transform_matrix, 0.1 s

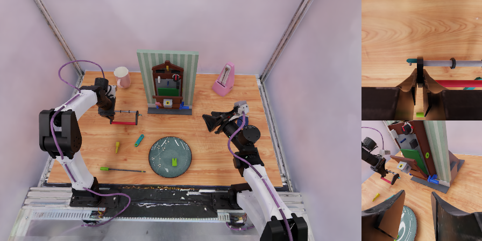R 297 -178 255, 82 57 5, 56 -77 -33, 44. L 391 296 64, 30 -1 -96, -2 -100 1, 8. Camera -120 -49 917, 50 -1 -86, 1 -100 2
right matrix: 0.148 0.555 0.818 0.297 -0.294 -0.765 0.572 -0.178 0.944 -0.326 0.050 0.255; gripper: 0.044
left matrix: 0.955 -0.017 0.296 0.391 -0.014 -1.000 -0.013 0.296 0.296 0.008 -0.955 0.064; gripper: 0.008

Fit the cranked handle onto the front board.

right matrix: 0.246 0.393 0.886 0.290 -0.468 -0.753 0.463 -0.170 0.849 -0.528 -0.001 0.244; gripper: 0.045
left matrix: 0.887 -0.061 0.458 0.383 -0.025 -0.996 -0.083 0.263 0.461 0.062 -0.885 0.116; gripper: 0.000
